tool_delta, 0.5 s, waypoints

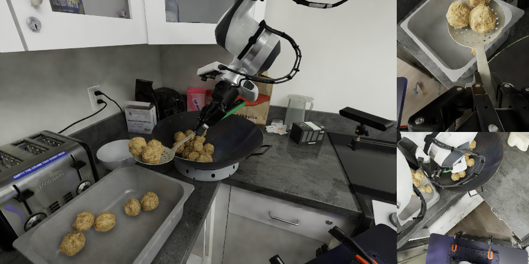R 4 265 523, -57 69 -45, -35 30 89, 17. Camera 492, 0 46 89, 100 -1 0

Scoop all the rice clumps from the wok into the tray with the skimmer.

R522457571504493489483
